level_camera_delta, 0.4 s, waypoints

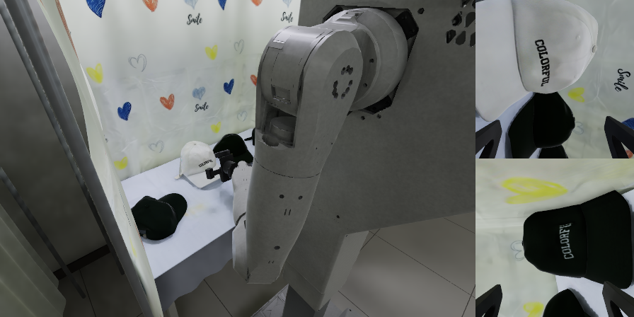R 257 697 1235, -22 37 90, 8 93 -36, 89. L -87 677 949, -52 34 79, -17 -94 29, 89. Base. Camera 826, 0 56 83, 100 0 0

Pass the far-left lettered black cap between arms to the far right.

R501556499500500500499 L504563497498498496500
